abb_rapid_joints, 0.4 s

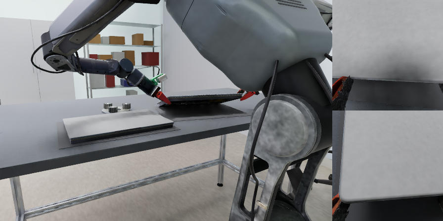R joints -12 89 -64 -103 24 54, 233 -374 70, 29 75 -60, 92 -39 -4, 78. L joints -11 148 -71 3 39 34, 331 -15 69, -16 -75 -64, -98 17 5, 77. Camera -509 451 254, 85 -48 -23, -49 -87 0
T_ROB_R: MoveAbsJ [-12.0,88.6,-64.0,-103.4,24.3,54.4], vmax, fine, tool0;
T_ROB_R: g_MoveTo 77.6;
T_ROB_L: MoveAbsJ [-11.1,148.4,-71.3,3.1,38.8,33.6], vmax, fine, tool0;
T_ROB_L: g_MoveTo 76.6;

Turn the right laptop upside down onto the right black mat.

T_ROB_R: MoveAbsJ [-13.3,87.7,-56.8,-79.3,18.6,32.4], vmax, fine, tool0;
T_ROB_R: g_MoveTo 54.0;
T_ROB_L: MoveAbsJ [-10.8,149.3,-64.3,22.7,32.5,11.8], vmax, fine, tool0;
T_ROB_L: g_MoveTo 54.4;
